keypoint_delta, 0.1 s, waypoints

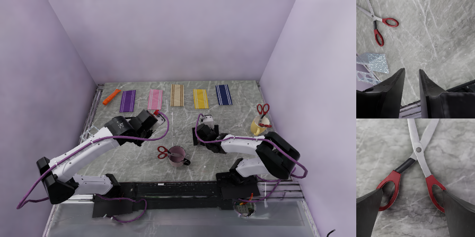R 131 899 458, -7 68 73, 99 -2 12, 87. L -191 721 376, 1 84 54, 68 39 -62, 22. Camera 923, -1 84 55, 100 2 0

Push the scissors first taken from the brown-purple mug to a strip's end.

R502502500493500496502502498 L500500501496498502503501497
